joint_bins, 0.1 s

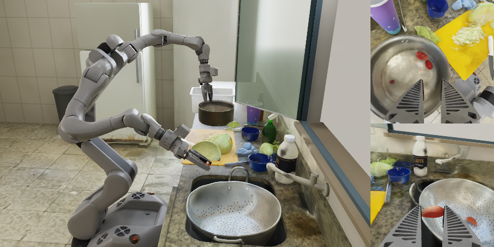R joints -76 -44 28 -127 56 -49 -16, 561 -454 246, 85 -10 -51, -6 -99 9, 53. L joints -80 65 136 -87 -69 58 -50, 528 351 320, 14 -32 -94, -60 -78 18, 44. Camera 604 -1763 920, -10 93 -34, 99 11 0

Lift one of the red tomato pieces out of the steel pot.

135 129 127 132 132 122 123 111 129 127 129 130 130 129 128 96
